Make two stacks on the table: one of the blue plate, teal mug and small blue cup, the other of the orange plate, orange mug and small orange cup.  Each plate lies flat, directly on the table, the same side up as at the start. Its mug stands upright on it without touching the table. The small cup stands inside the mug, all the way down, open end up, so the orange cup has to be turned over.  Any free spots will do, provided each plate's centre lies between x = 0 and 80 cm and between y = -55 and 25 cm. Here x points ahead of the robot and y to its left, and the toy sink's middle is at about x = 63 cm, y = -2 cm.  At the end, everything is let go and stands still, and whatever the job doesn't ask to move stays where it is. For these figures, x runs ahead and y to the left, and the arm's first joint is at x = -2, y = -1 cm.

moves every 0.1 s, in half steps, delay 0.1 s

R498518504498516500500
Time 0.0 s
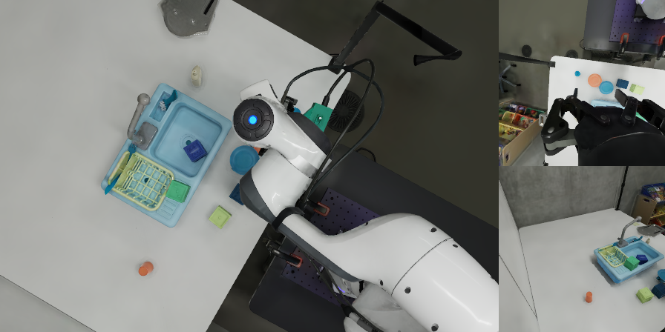C588 R523739281523597508461517409088e581630191

R496534508496532502500
R491552511494546502492
R489560519492554500492
R486562527492556500489
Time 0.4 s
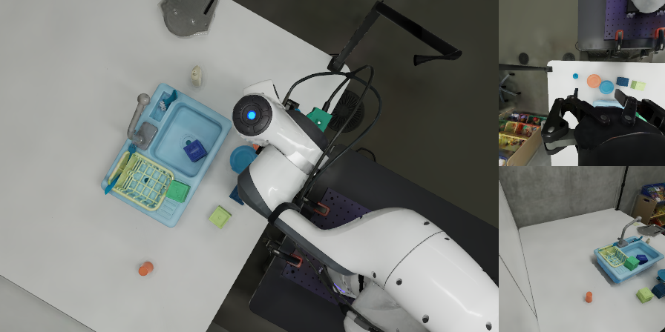C588 R523743280524597503449515415083e578631193

R484562531492558498500
R482560533494558496492
R482560533494558494500
R482560531495558492493
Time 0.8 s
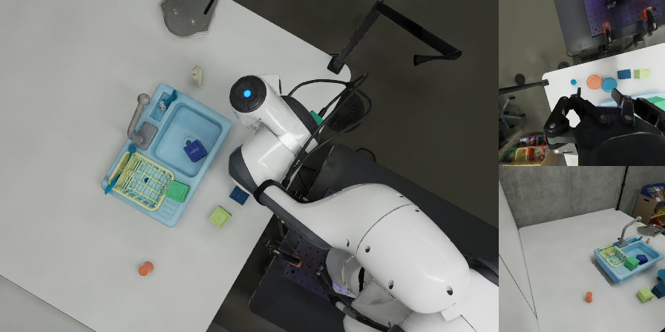C588 R522753281525597492428513432074e570632201

R482560529493558492500
R484560529493558490491
R486558527493558488495
R488556525491558485492
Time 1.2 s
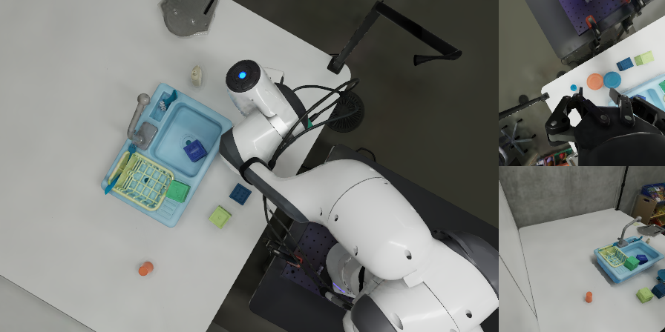C588 R520762284525595483412514454065e561636210

R487556523491558483500
R487556523491558481492
R487556523491558479500
R487556523491556477492
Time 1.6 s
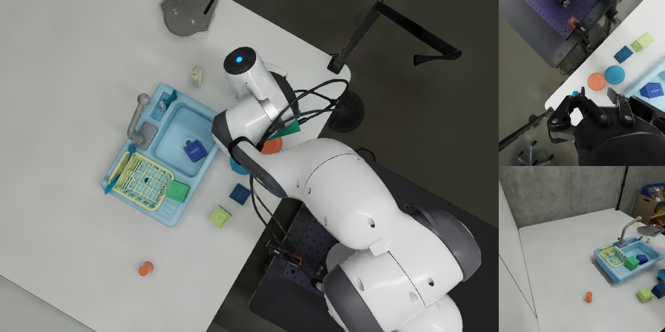C588 R519771286525593473404520479057e552641218

R486556525489556477500
R486556525489554477493
R486558525490554475500
R486558525492554473500
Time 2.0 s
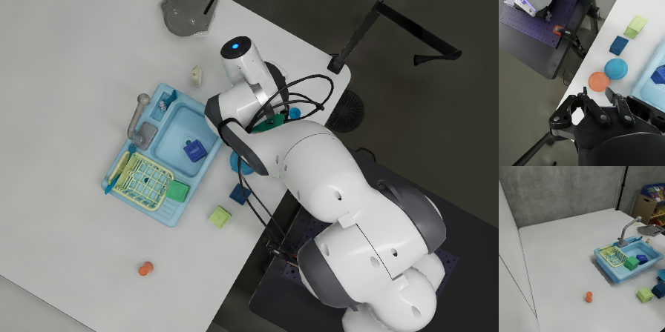C588 R518780287526589463405529504049e545648226

R487558523492554471500
R485558523492552471500
R485558523492552469500
R485558523490550469500
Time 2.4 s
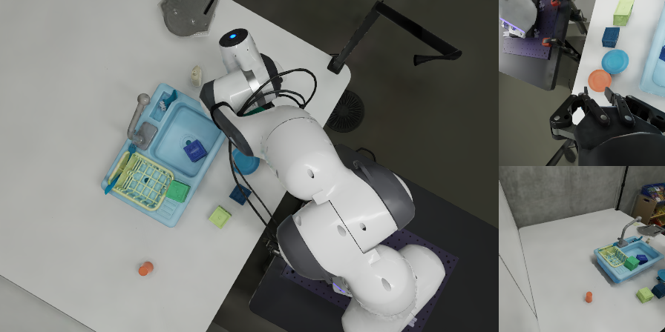C588 R517789289526584453413542527047e538658234

R485558523490550467500
R484558525490550467500
R484560525492548465500
R484560525492548463500
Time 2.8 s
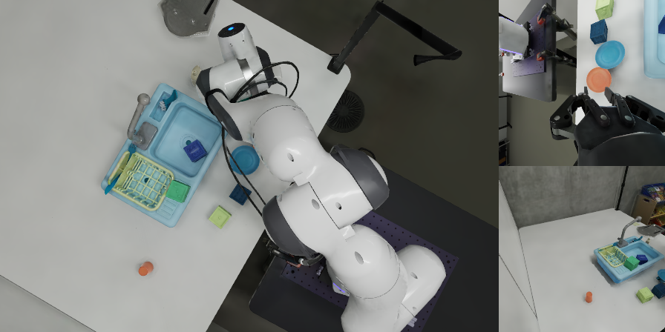C588 R516798291527579444430556544047e533670241

R485560523492546463500
R487542519494532474500
R487538519494528476500
R487530517494528476500
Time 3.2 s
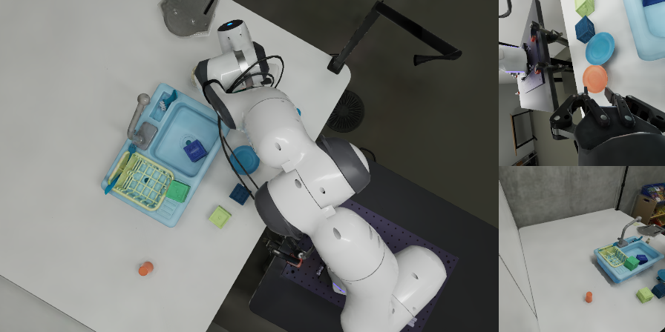C588 R515807292527573437449566555047e530683247

R487528517493528478500
R489522515495522482500
R491520513495518484500
R491518511495516486500
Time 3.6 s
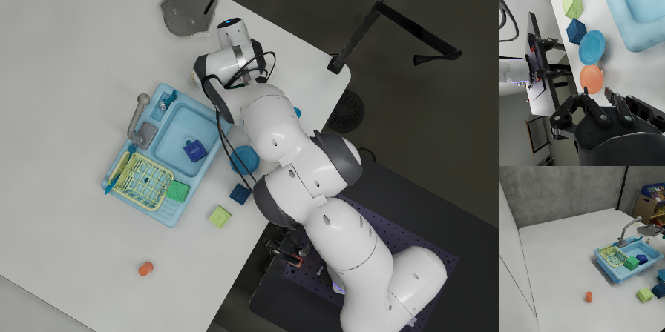C588 R514811293528569433463572559047e530692250

R491516509495516486500
R491516509497518486500
R491516509497518486500
R494512508497514488500
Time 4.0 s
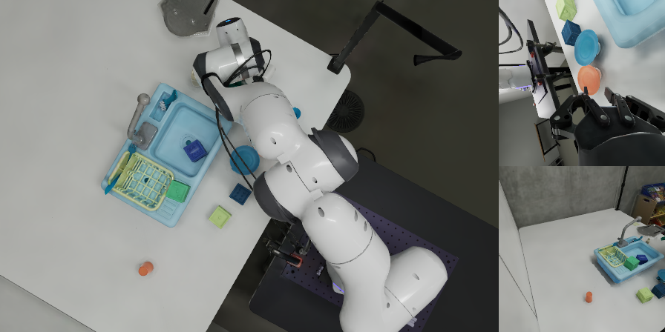C588 R514814294528566431472575560047e530698252

R494506508497510492500
R494502506496508496500
R494498506496506498500
R494496506496506500500
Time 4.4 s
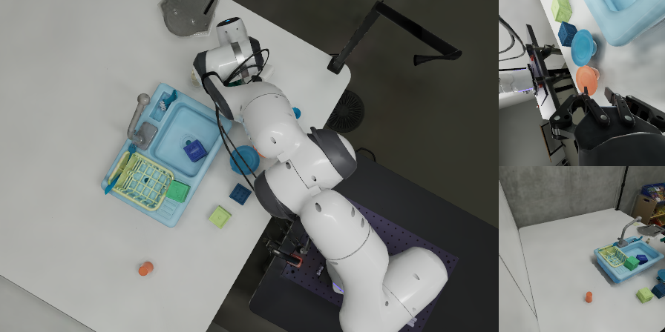C588 R514816294528565429476576561047e530702253

R494494504498506500500
R496496504
hold
hold
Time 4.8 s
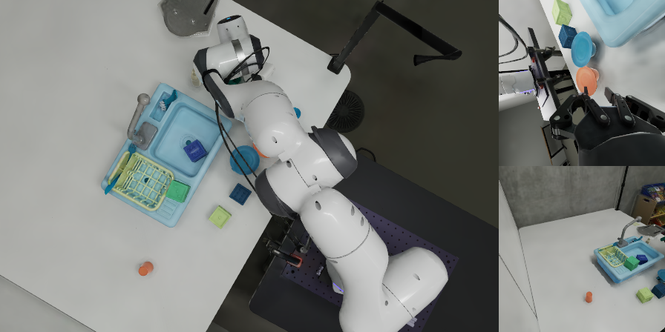C588 R513815295526565428478576561047e531703253

hold
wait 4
R505508488
R509516479
R514526469
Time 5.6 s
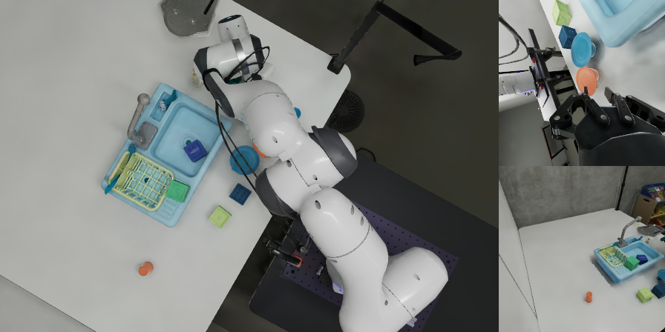C588 R513815295526564428478577560047e531703253

R516534461
R514536463
R512530465
R508518472
